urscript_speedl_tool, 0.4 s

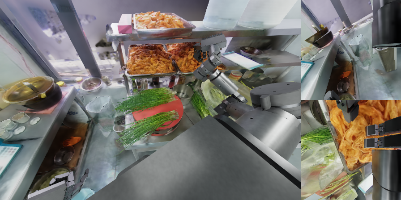R 392 352 719, 27 96 3, -84 25 -49, 42, tips -108 -47 145, -120 -90 145, -100 -110 146, -52 -80 42, -35 -101 41. L -520 717 38, -68 36 64, 69 3 72, 168, tips -105 4 160, -204 186 113, -181 211 113, -46 83 41, -28 103 40. Base. Head -32 48. Camera 776, 0 74 67, 100 0 0

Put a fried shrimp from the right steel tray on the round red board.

speedl(in_tool([-0.035, 0.003, 0.045, 0.01, -0.01, -0.03]), a=5) # right
rq_move(191) # right
set_thumb([0.000, 0.000, 0.000]) # right
set_index([0.000, 0.000, 0.000]) # right
set_middle([0.000, 0.000, 0.000]) # right
set_ring([0.000, 0.000, 0.000]) # right
set_little([0.000, 0.000, 0.000]) # right
speedl(in_tool([0.000, 0.000, 0.000, 0.00, 0.00, 0.00]), a=5) # left
rq_move(0) # left
set_thumb([0.000, 0.000, 0.000]) # left
set_index([0.000, 0.000, 0.000]) # left
set_middle([0.000, 0.000, 0.000]) # left
set_ring([0.000, 0.000, 0.000]) # left
set_little([0.000, 0.000, 0.000]) # left
set_base([0.000, 0.000, 0.000])
set_head([0.00, 0.00])
